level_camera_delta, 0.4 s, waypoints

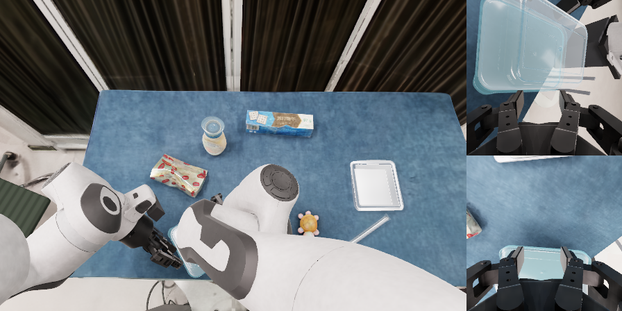R -40 762 120, -34 94 -7, 52 12 -84, 47. L -155 764 55, 54 75 -38, 45 -64 -63, 47. Camera 851, -1 92 39, 100 1 0

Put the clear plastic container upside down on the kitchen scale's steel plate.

R498496496496499500501 L508492500497499499501
